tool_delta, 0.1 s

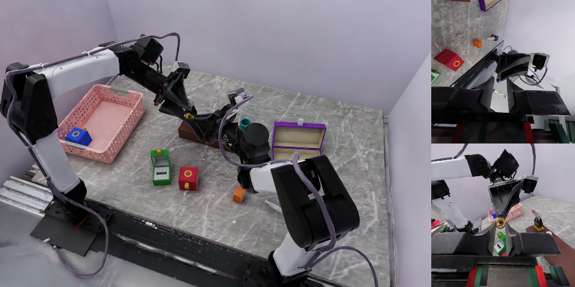R -63 554 528, -75 -24 62, 54 33 78, 23. L -84 548 552, 85 41 -33, 44 -90 2, 32. Camera 799, 0 78 62, 100 1 0

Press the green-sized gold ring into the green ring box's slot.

R500500500500500500477 L501496501501499498501
